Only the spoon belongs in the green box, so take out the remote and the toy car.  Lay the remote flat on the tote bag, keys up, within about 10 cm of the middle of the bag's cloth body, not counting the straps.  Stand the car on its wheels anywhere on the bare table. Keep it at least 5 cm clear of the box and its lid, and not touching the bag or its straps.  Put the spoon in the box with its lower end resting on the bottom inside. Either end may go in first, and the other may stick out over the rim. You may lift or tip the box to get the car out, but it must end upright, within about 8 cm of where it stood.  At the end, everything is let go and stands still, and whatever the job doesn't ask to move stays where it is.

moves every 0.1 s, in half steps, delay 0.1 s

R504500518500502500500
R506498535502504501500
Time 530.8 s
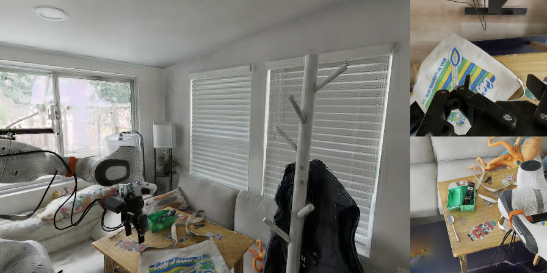C507 R438623436506599491427510567088e351545357

R514496579503512502493
R522494618505518504493
R529490655504522505491
R535492677502526507500
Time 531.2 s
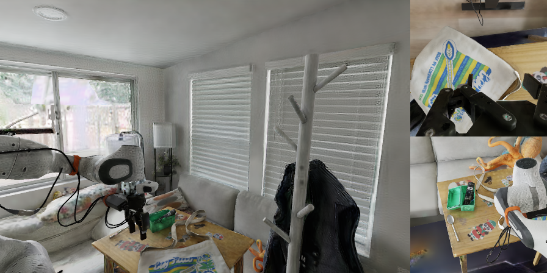C507 R440623448507600494430509571080e357542364

R538494689503528510493
R541496694504528511500
R544498694504528511493
R544500694505526509500
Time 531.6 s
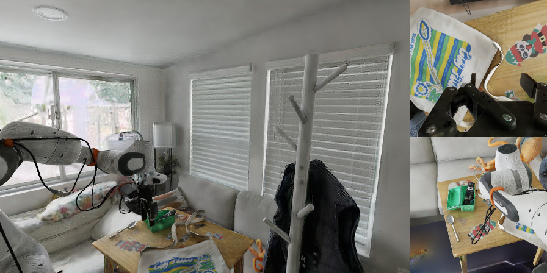C507 R444622473505600496439506579072e371536380

R543504693504526508493
R543506693504526508500
R544508691504524508493
R547510691502524507500
